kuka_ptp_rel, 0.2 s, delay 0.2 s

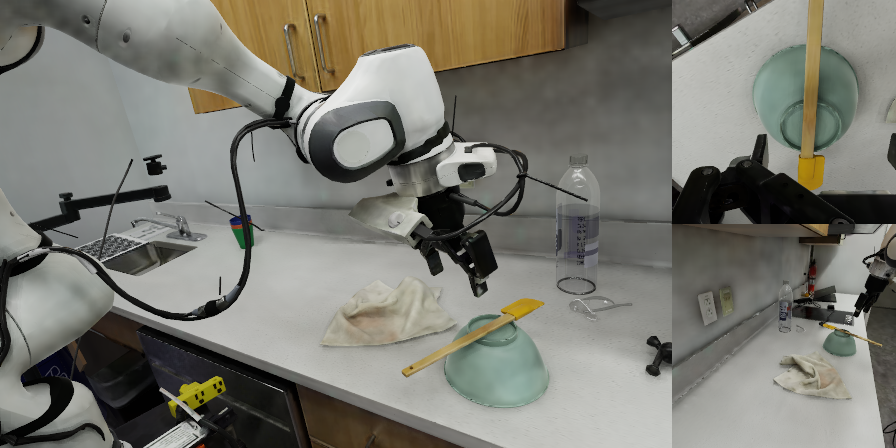R joints -60 -1 41 -132 6 144 -15, 534 -181 197, 21 -3 -98, 14 99 0, 88. Camera 112 -544 506, 51 80 -32, 80 -57 -17

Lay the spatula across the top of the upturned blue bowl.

END
